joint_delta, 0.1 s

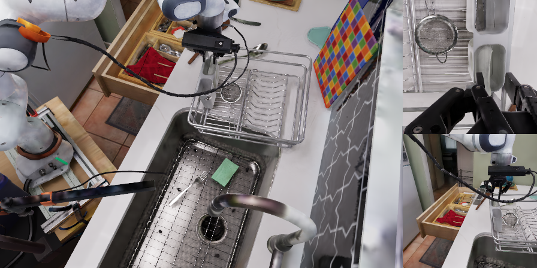R joints -33 16 12 -90 -2 109 -56, 610 -254 408, 4 -2 -100, -57 82 -4, 32. Camera 149 -723 1135, 30 34 -89, 74 -67 0

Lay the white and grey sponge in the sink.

R502528500524496477491501
